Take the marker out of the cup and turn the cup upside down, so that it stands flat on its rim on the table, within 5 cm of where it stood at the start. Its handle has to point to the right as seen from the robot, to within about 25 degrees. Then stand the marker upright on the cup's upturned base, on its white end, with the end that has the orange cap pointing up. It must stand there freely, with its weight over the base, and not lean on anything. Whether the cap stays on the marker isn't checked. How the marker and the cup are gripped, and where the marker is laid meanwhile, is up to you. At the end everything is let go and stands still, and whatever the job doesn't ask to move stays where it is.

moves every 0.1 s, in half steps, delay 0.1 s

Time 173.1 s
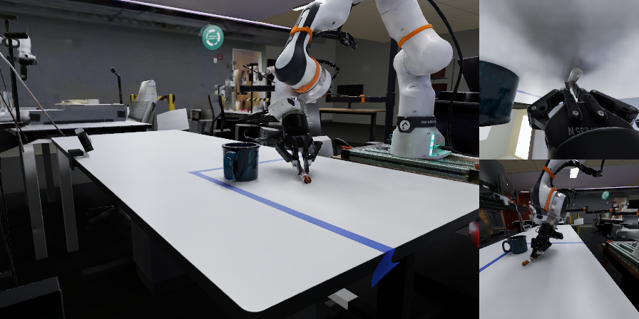C511 R542554460504574433600500505017e600411530

R509502509
R510500505
R508500503
R506500502
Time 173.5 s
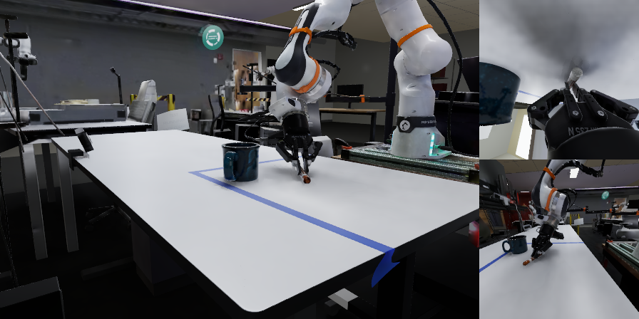C511 R543554461503574433600500505017e600411531

R506498502
R506498502
R504498502
R504498502
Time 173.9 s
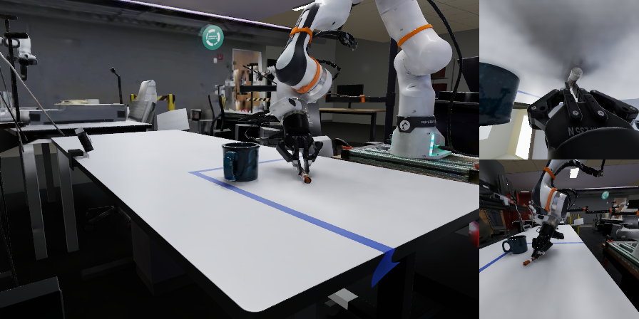C511 R544554461503574433600500505017e600410531

hold
hold
hold
hold
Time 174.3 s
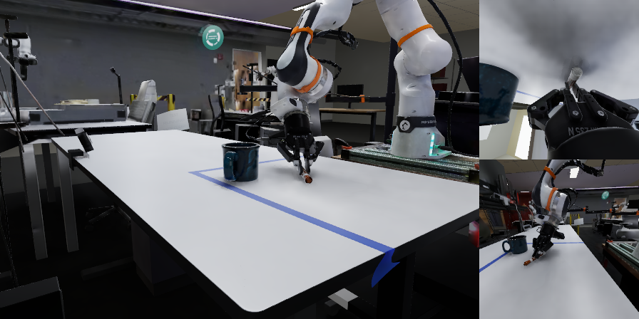C511 R544554461503574433600500505017e600410531

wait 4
R496498498500500500515
R496498498500500500515
R498500498500500500515
R498500500500500500507
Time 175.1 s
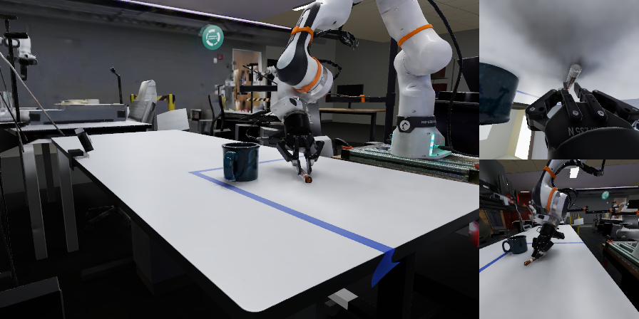C511 R544554461503575433600500505032e601410531

hold
hold
hold
hold
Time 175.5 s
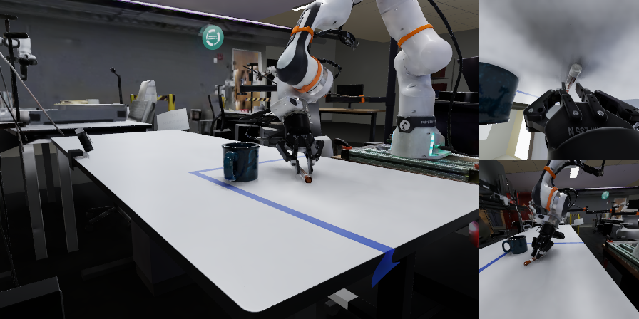C511 R544554461503575434600500505032e602409530

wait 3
R496460502508504499500
R492422505516508497500
R482398501526512496500
R478388495532516494500
R469402484539520492510
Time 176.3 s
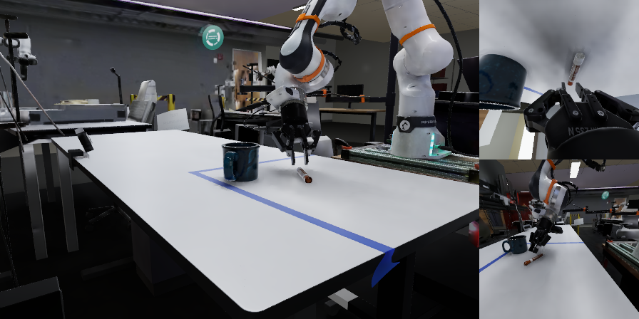C511 R538540459501581442600498499033e610404527

R461422479543522491510
R448442475545524491514
R434456470543526493506
R443478478530520494505
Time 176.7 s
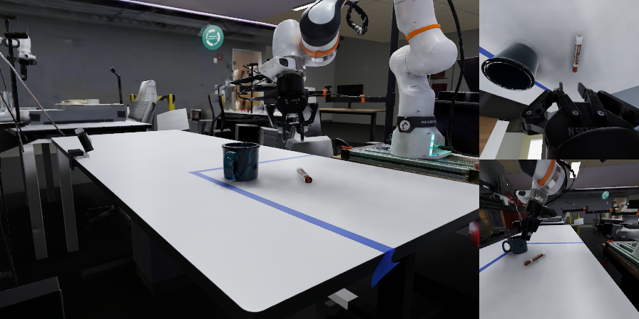C511 R532529455499591459599496488049e617400523

R437492478531520492500
R429502481533520488500
R433512486529516488500
R421518477529516490500
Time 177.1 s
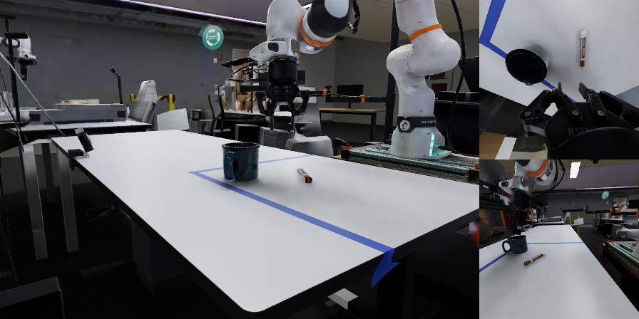C511 R525524451497596473598497479048e615402519

R413526476533518488500
R419528479531516490500
R409534476531516490500
R405540480531516492500
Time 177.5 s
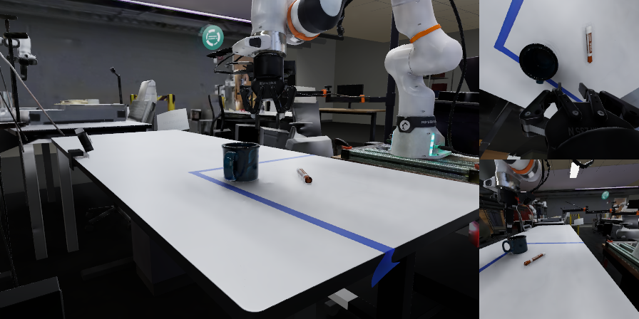C511 R514524447499599487595497470048e608409512

R407540484529516492500
R411544488526514494500
R418546495522512493500
R428546499520510495500
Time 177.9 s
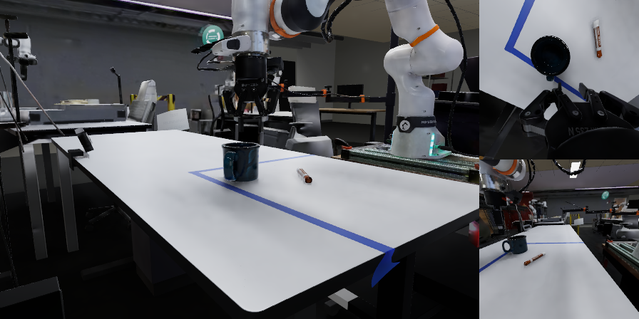C511 R505525444501600496593498464048e601417506

R438542502518508495500
R446540505516506495500
R456534505512506497500
R461532508512506497500
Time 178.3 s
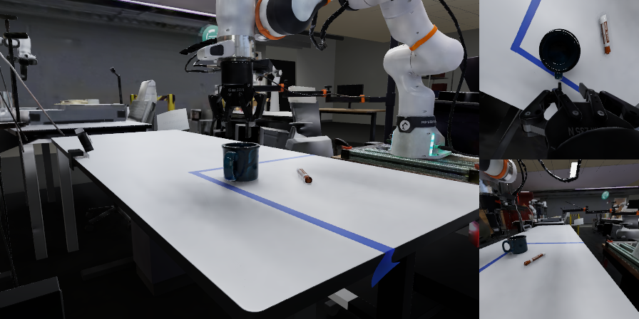C511 R498528443502600501592498462048e596425502

R467532510512506497500
R469530512512504497500
R469532512512504497500
R471532514510504499500
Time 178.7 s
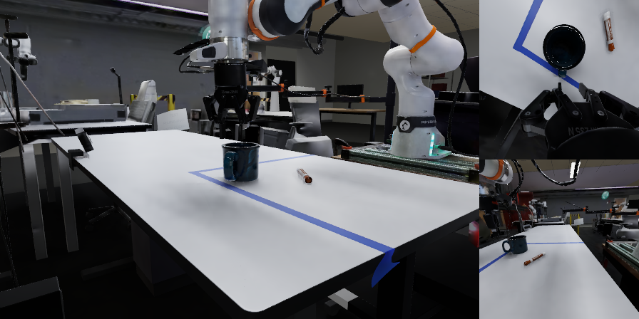C511 R495529442503600504592499461048e594430500

R475530514510504499500
R483528517508504499500
R487526517508504499500
R489524517508504499500
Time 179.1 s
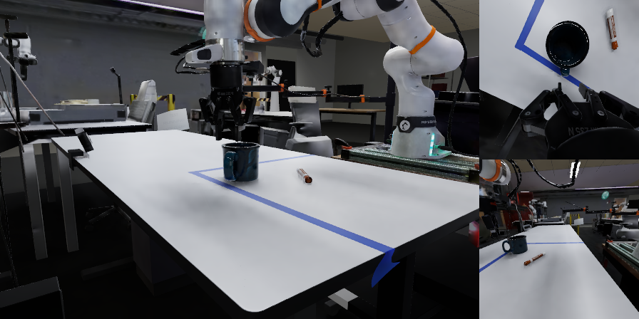C511 R493529442503600504592499460048e592433499

R491524519508502497500
R493522516506502498500
R493516510
R496508506
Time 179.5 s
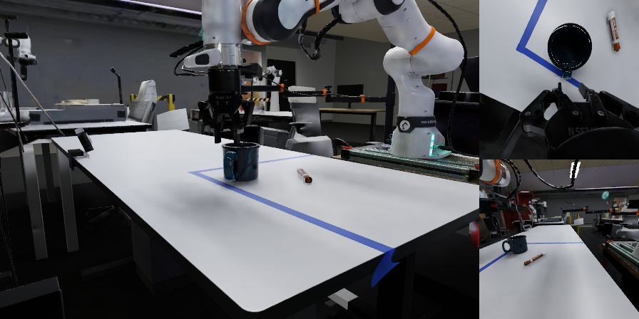C511 R493532444503600508591500459048e591435499

hold
R500496502
R502494502
R502496502
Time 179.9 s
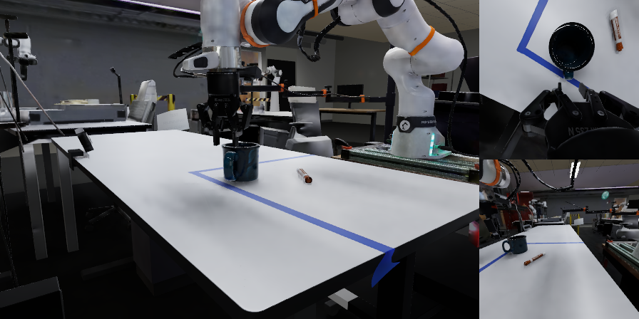C511 R492533444503600508591500459048e591437499

R504498500
R504498500
R506498498
R506498498
R504498498
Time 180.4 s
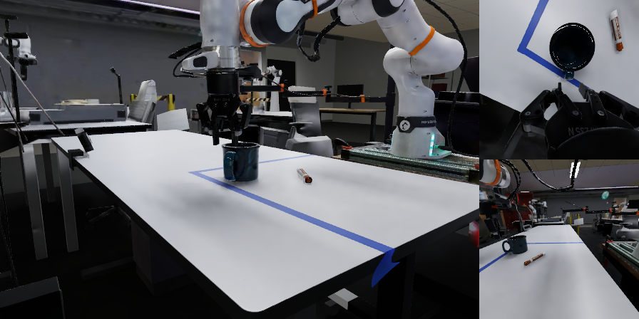C511 R492533444503600508591500459048e591437499

R504498500
R504498502
R502498502
R504498502
R504526504500500498495
R506548504500500498495
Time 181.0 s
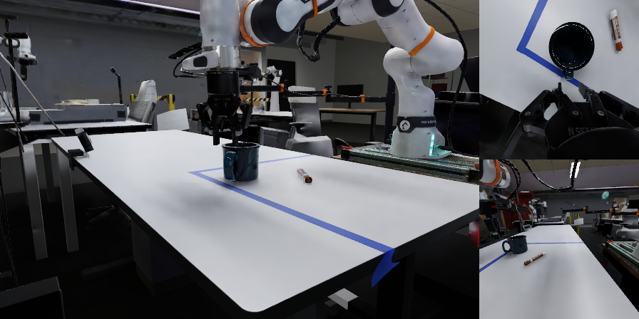C511 R492533444504600508591500458045e590437499

R506564506
R502568502
R496564498
R492556495
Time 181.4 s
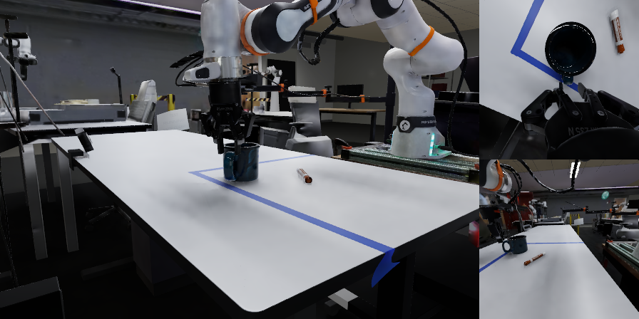C511 R494540445506599509591498458043e590438499

R490546495
R488538495498500506500
R488534495498500506500
R488532497
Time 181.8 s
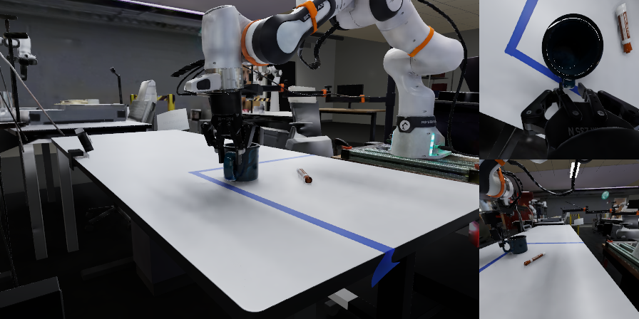C511 R495545445506599509591498459043e589440498

R490534497
R488532497
R488528497
R488522495
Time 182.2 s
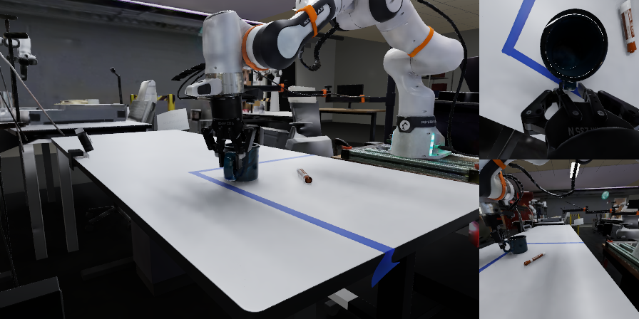C511 R495547446506599509591498459043e589440498

R488518495
R488516495
R488516495
R490514497
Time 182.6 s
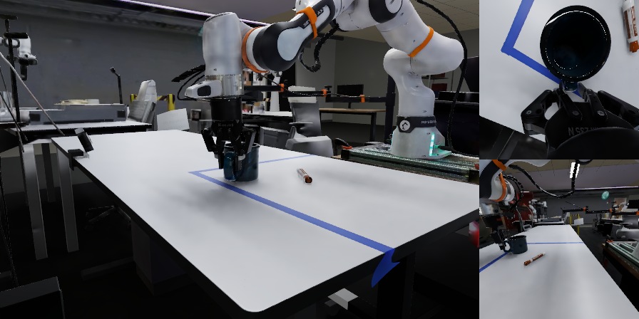C511 R494548445505600508591499459043e589441498

R494510498
R496506500
hold
hold
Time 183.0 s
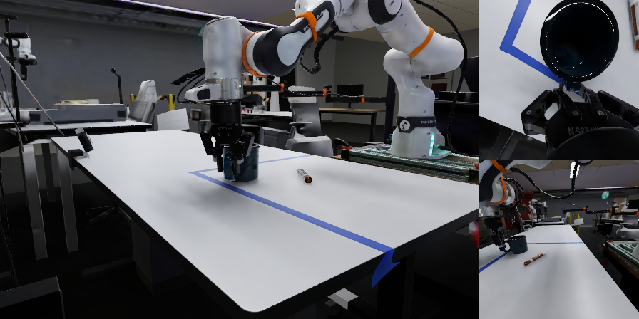C511 R493550445504600508591500459043e588442498

hold
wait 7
R500496500500500500460
R500496500500500500460
R500496500500500500460
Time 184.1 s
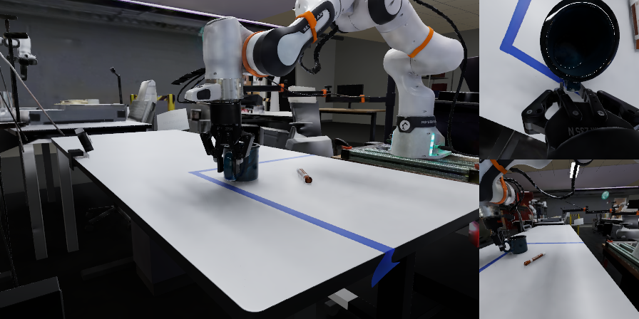C511 R493550445504600508591500458031e588442498

R500496500500500500470
R500498500500500500475
R500498500500500500475
R500498500500500500475
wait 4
R510492497500484500490
R520486495500468500490
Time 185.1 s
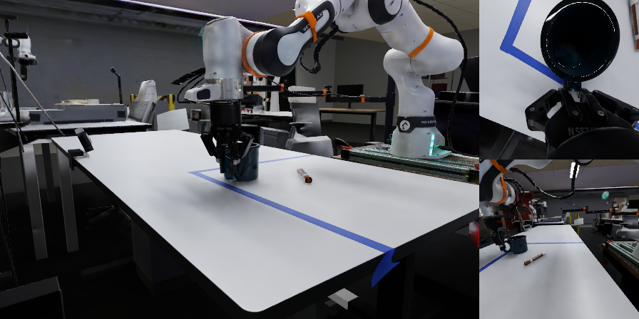C511 R493550445503600508592500461026e589441498

R532486494500454500490
R543486493500448500490
R548488497500446500490
R552490501500444498490
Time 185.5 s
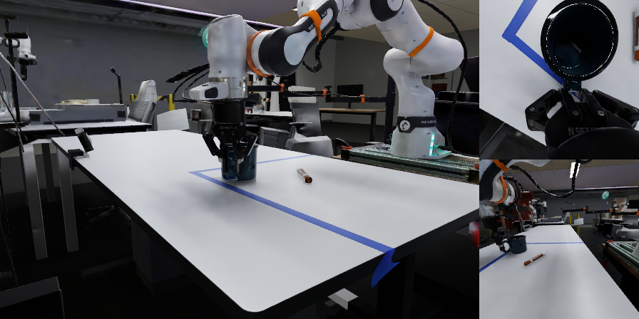C511 R496549443501600509598500479026e590438498

R554492505500444498490
R554492509498444498490
R551492513498444500490
R551492515498442500490
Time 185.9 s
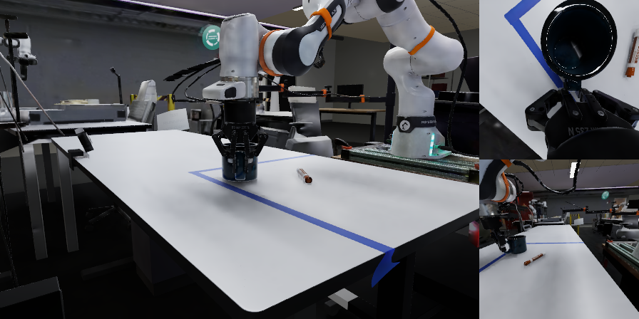C511 R502549443499600509600500509026e593432500

R551494519498442500490
R551494521498442498490
R549496521498446498490
R545498521498450500490
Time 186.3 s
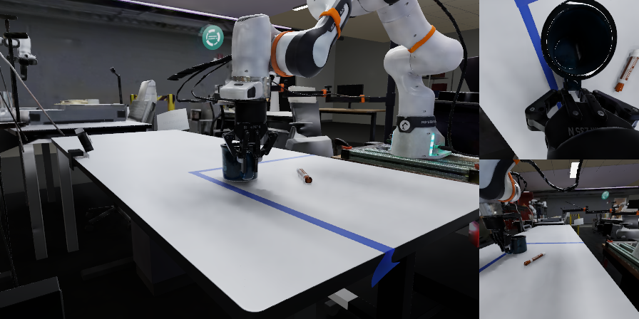C511 R507549444497600509595499531026e594428502

R539498519496458500490
R535500518496464500490
R531502516496468500490
R523502514498476500490
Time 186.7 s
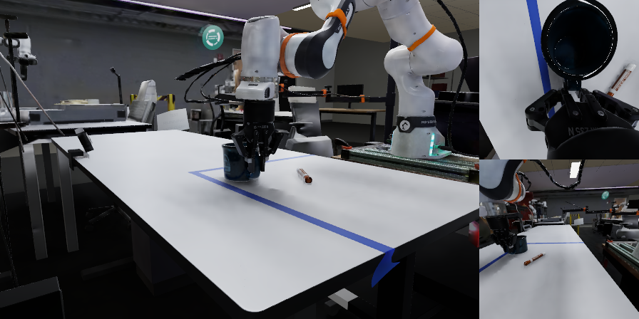C511 R511549446496600508588500548026e596424504

R517502509498484500490
R514500507498490500490
R510500505498492500490
R510500505498494500519
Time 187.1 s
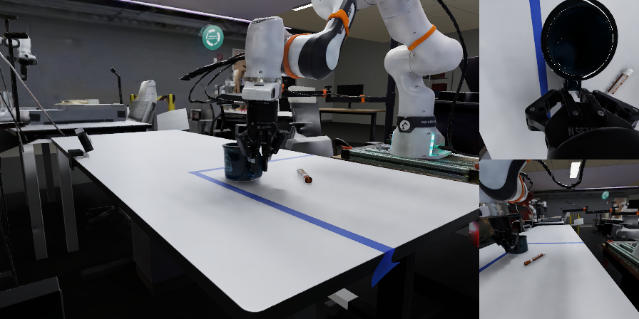C511 R512549447495600509586500551026e596423505

R510500505496494498519
R508500503496496498519
R506500502498496498511
R506502500
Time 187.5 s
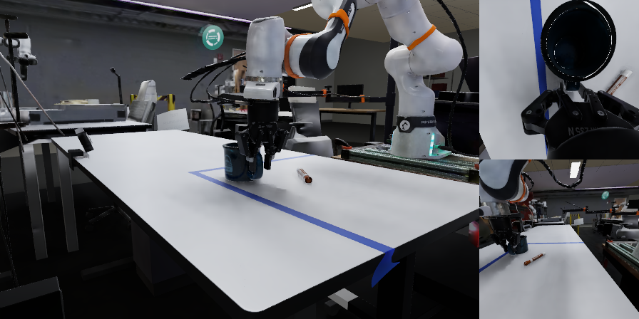C511 R513549448495600507585500553045e597422506

R504504498
R502504496
hold
hold
